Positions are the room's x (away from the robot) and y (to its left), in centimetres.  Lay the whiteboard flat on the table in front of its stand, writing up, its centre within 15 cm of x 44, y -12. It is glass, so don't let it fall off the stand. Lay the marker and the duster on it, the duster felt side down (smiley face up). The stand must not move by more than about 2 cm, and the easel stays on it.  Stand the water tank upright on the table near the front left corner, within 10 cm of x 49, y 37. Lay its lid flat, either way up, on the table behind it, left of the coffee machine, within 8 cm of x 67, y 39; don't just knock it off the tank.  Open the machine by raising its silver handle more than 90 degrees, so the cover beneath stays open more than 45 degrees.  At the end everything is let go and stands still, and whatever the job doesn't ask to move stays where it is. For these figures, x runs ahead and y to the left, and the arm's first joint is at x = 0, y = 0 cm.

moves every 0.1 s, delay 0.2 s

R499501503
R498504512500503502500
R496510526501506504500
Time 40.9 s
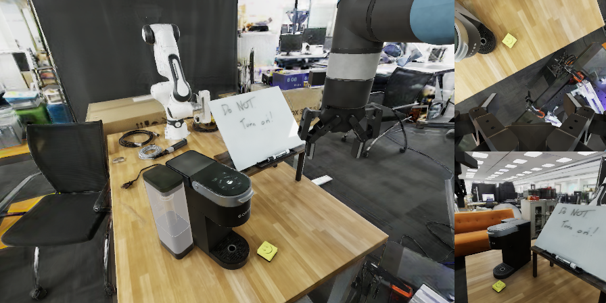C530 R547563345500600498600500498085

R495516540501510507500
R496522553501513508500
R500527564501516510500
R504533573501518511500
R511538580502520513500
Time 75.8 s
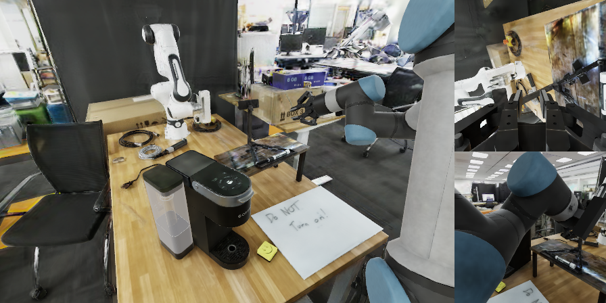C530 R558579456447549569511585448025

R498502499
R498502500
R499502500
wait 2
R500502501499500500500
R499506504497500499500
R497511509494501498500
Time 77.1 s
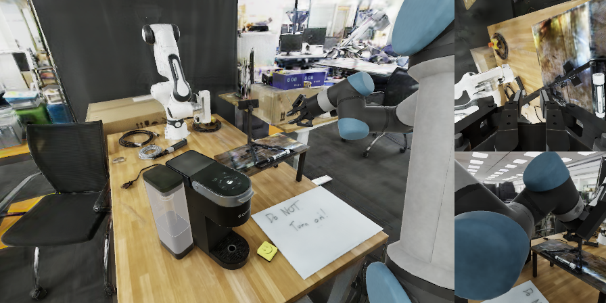C530 R555587461452563560517575435025

R487530508481499488500
R486530503480498486500
R486528497480497485500
R486525491480495484500
R487520486480494483500
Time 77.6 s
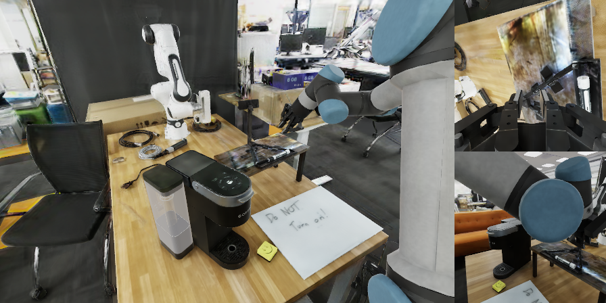C530 R550600464464585540528550418025

R488516483481493483500
R490511481482492483500
R491507479483492484500
R493502478484492485500
R494499479486492486500
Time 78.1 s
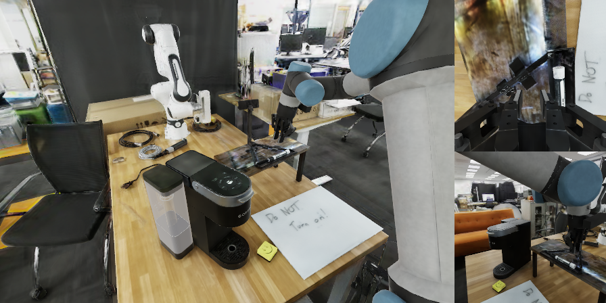C530 R545608456489599505547510412025

R496497482488492488500
R497497485491493490500
R498497489493495493500
R498498493496497495500
R499499498498499498500
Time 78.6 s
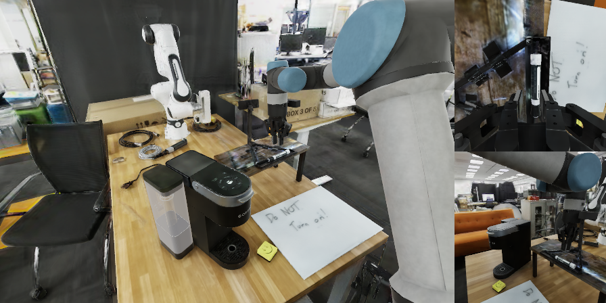C530 R543607448507599488556486418025

hold
hold
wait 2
R502513499
R505536495500501500500
R506545493
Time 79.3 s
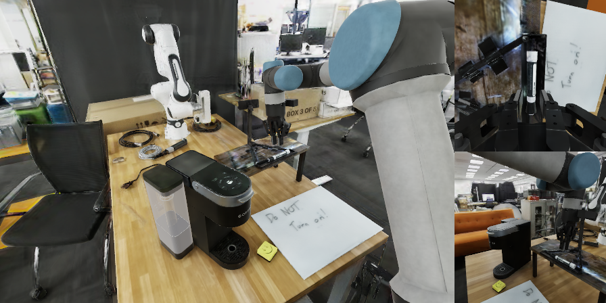C530 R543607446510598485557482419025

R505529495
R502509499
hold
hold
hold
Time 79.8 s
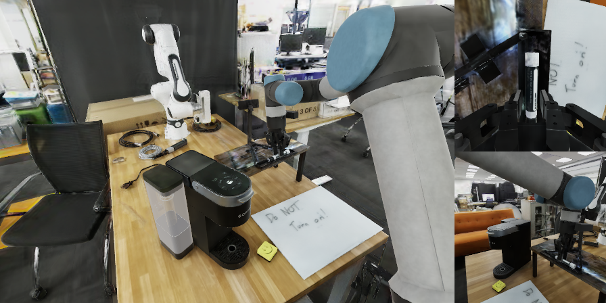C530 R544618445510598485556482419025

hold
R501501500500501500475
R501501500500501500475
R501501499500501500477
R500500499500500500484
R500500499500500500484
R500501499500500500484
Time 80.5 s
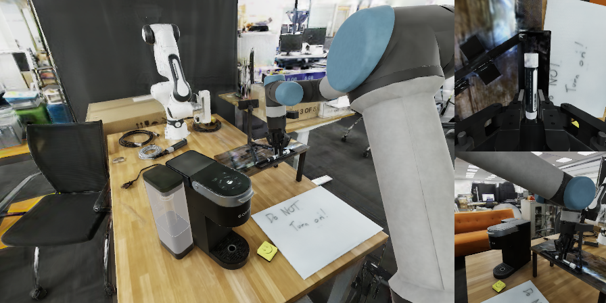C530 R544618445510598485555482419016

R500500499
R500500499
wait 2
R501494499
R501488499
R501489499
R502488497
R504487494
R504487494
R505488493
R507488491
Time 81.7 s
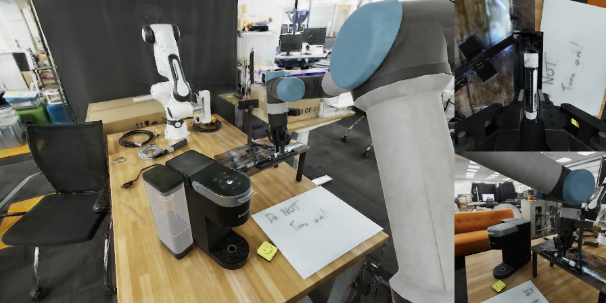C530 R545614443510598485555482419016

R506488492
R506488492
R506488491
R506489491
R506489492
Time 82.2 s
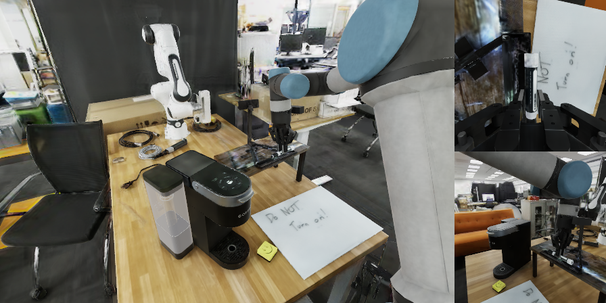C530 R547611440510598485555482419016

R507488491
R506488492
R506488492
R506488491
R506489491
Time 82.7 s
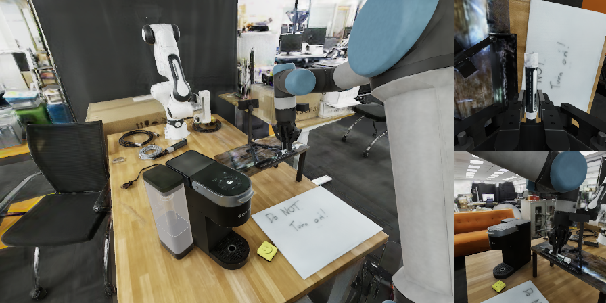C530 R550607436510598485555482419016

R506489491
R507489491
R506490492
R503494496
R501496499
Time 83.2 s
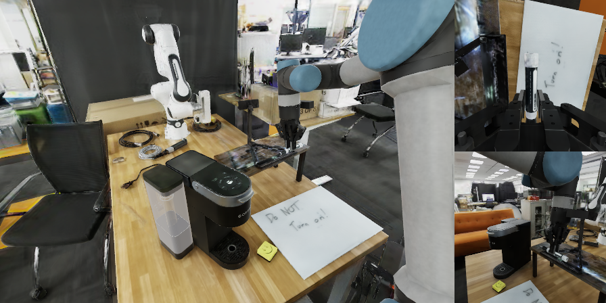C530 R553604432510598485555482419016

R501496499
R501497499
R500498500
hold
hold
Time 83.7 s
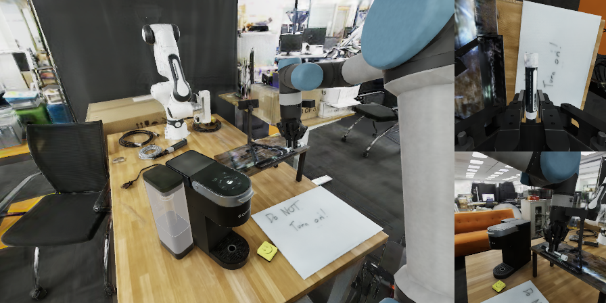C530 R553603432510598485555482419016

R502503500
R506514500
R513531500501500501490
R521548498502500502490
R527561494503500503490
R531569488503500503490
R533574481503500503490
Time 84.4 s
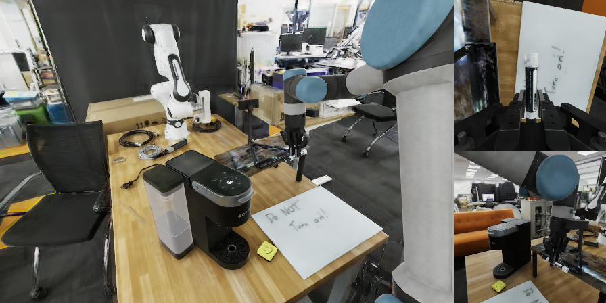C530 R559614431508599487556485418016

R535575473503500503490
R534571465503500503490
R532565459503500503490
R527557456504500503490
R523549455504500503490
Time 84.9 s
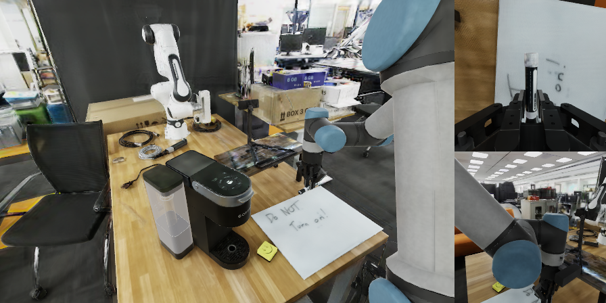C530 R574646420504600493556493418016

R518539457503500502490
R514529462502500501490
R510520470
R506513481501500501490
R502507491
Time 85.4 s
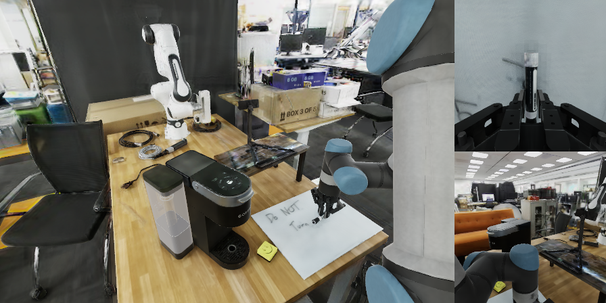C530 R584664401501600500556499417016

R500504497
R499503499
R499503499
R499502499
hold
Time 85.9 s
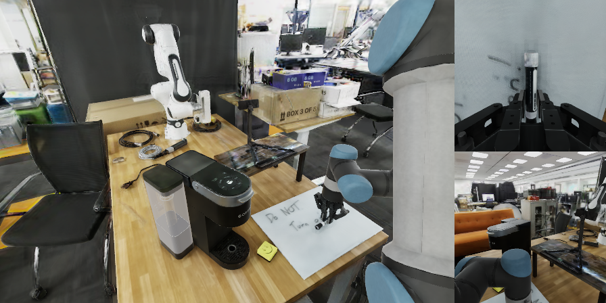C530 R585666399500600500556500417016

hold
hold
R500500500500500500540
R500499500500500500540
R500493500500500500540
R500488500500500500540
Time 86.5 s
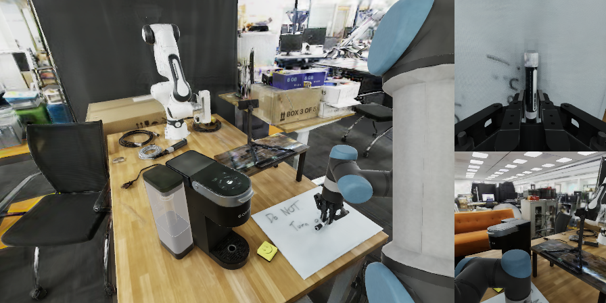C530 R585666398500600500556500417026

R500483500500500500540
R500483500500500500535
R500488500500500500523
R500494500500500500512
R500498500
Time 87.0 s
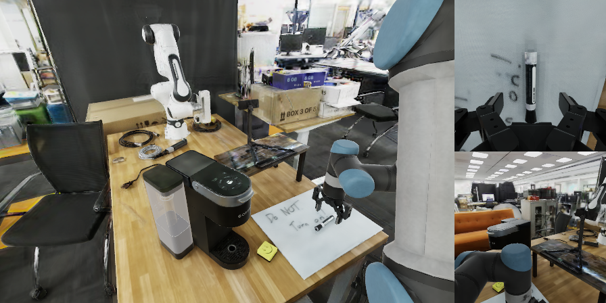C530 R585661398500600499556500417079

R500498500
R500498501
R500497501
hold
hold
hold
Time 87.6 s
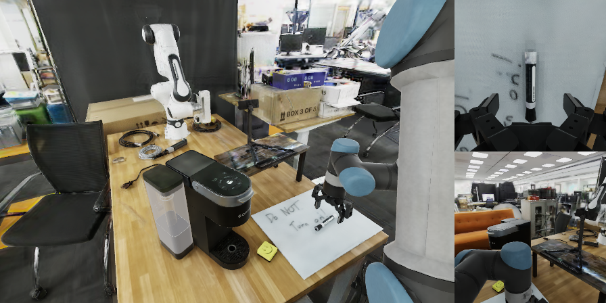C530 R585660398500600499556500417085

hold
R490500498501499500500
R465499493500496500500
R432497484500492500500
R405495472500489500500
R392494459501487500500
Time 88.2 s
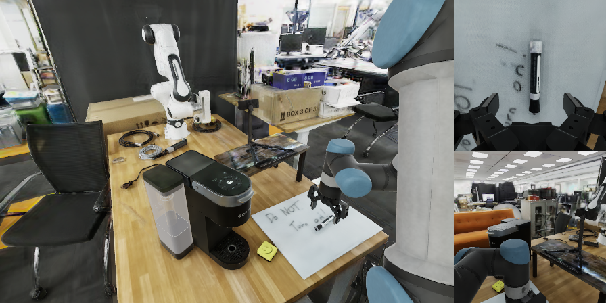C530 R577660397500600500559500419085

R393494447500487500500
R405494441500488500500
R426495445500490500500
R453497461500493500500
R480499482500497500500
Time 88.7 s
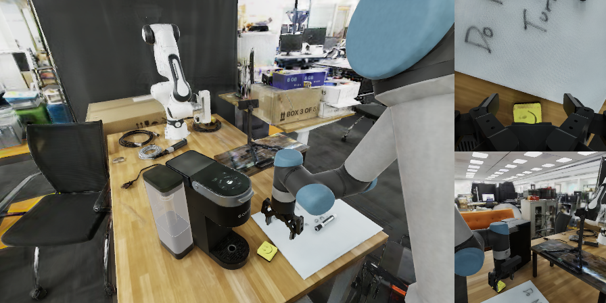C530 R532657376500600500573500432085

R496500495
hold
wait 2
R500513501
R500537500
R501547499
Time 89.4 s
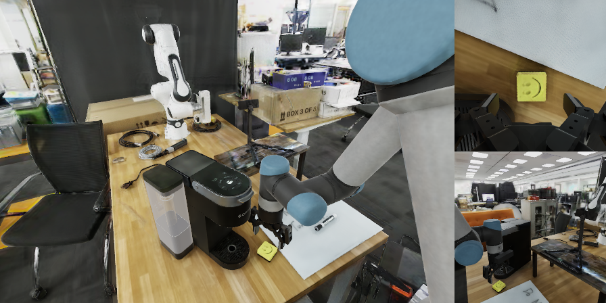C530 R523657369500600500576500435085

R501532498
R501510499
hold
hold
hold
